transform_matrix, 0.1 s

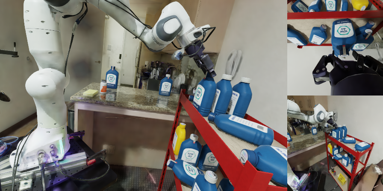R 499 -466 302, 41 -56 -72, 80 60 -1, 73. Camera -196 -661 342, 75 61 -27, 66 -74 15
matrix: -0.436 0.800 0.413 0.499 0.572 0.600 -0.559 -0.466 -0.695 -0.008 -0.719 0.302; gripper: 0.073

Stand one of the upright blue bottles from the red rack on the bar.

matrix: -0.438 0.790 0.430 0.500 0.559 0.614 -0.558 -0.468 -0.705 -0.004 -0.710 0.304; gripper: 0.033
